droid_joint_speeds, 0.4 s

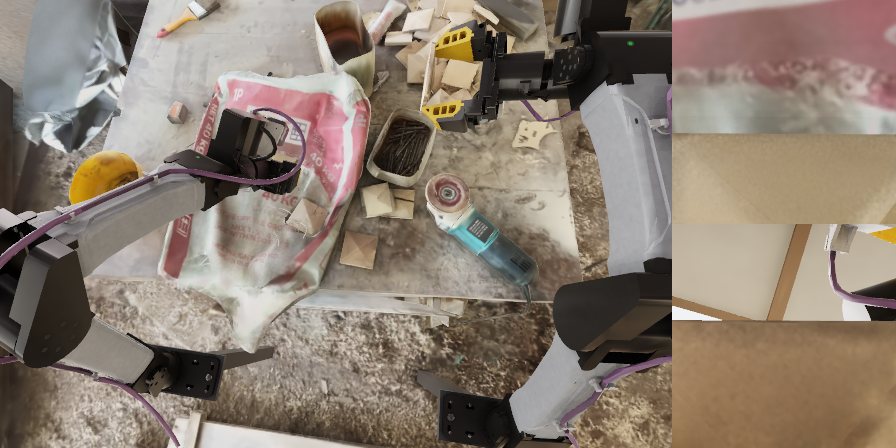R joints 5 123 125 -58 -66 107, 465 -113 306, 13 93 -33, -95 3 -31, 74. L joints -20 106 66 -17 -2 -5, 424 166 71, 52 -14 -84, -24 -97 1, 71. Camera 110 -46 716, 30 10 -95, 14 -99 -6

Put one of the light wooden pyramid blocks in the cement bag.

[0.00, 0.00, 0.00, 0.00, 0.00, 0.00, 0.65, 0.07, 0.29, 0.02, -0.01, 0.01, 0.00, 0.68]
